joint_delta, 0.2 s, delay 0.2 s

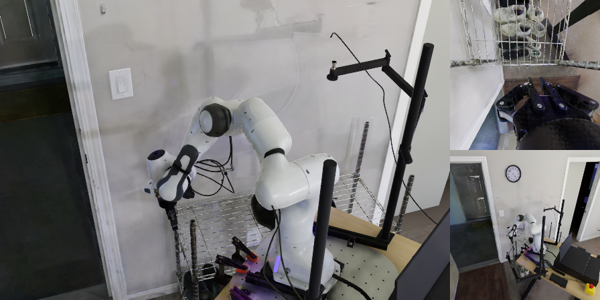R joints -26 71 16 -91 -37 148 -38, 563 -99 -200, -14 -2 -99, -78 61 10, 24. Camera -508 1083 1397, 45 -65 -61, -82 -57 0

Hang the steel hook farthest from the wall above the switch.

R475604518591523508436500
